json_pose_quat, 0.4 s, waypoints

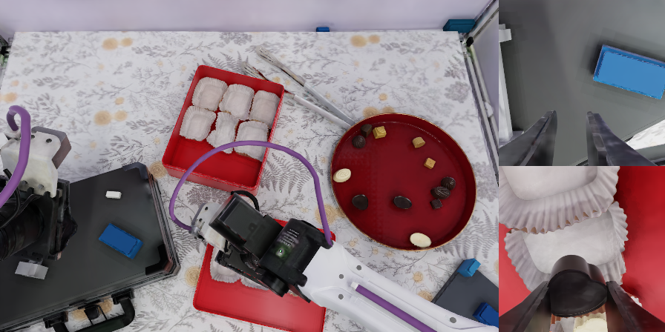R 216 -27 65, 13 26 -96, 89 -46 0, 33. L 259 256 229, 51 -13 -85, -25 -97 -1, 17. Camera 146 -1 755, 34 -2 -94, -3 -100 1
{"right": {"position": [0.216, -0.027, 0.065], "rotation": [0.079, -0.844, -0.515, -0.126], "gripper": 0.033}, "left": {"position": [0.259, 0.256, 0.229], "rotation": [0.031, 0.954, -0.125, 0.272], "gripper": 0.017}}

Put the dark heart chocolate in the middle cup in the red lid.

{"right": {"position": [0.214, -0.029, 0.063], "rotation": [0.079, -0.844, -0.516, -0.123], "gripper": 0.022}}
